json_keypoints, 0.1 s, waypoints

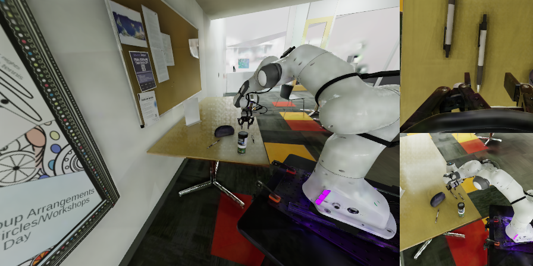R 579 -453 71, 0 0 -100, 74 67 0, 51. Camera 58 556 590, 66 -60 -45, -69 -72 -7
{"arm": {"points": [578.7, -452.6, 190.6, 552.7, -476.4, 70.6, 605.2, -429.1, 70.7]}}

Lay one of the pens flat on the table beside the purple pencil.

{"arm": {"points": [570.7, -446.2, 159.3, 544.7, -470.1, 39.3, 596.6, -422.3, 39.3]}}
